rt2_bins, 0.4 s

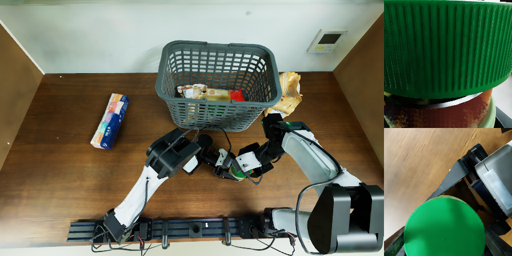R 197 -181 102, -11 42 -90, 89 44 9, 66. L 196 -180 35, -48 -87 -5, -88 48 1, 63. Camera -18 27 802, 48 -2 -88, -2 -100 2

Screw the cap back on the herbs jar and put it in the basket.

0 132 129 120 119 138 127 148 128 128 128 129 129 128 158
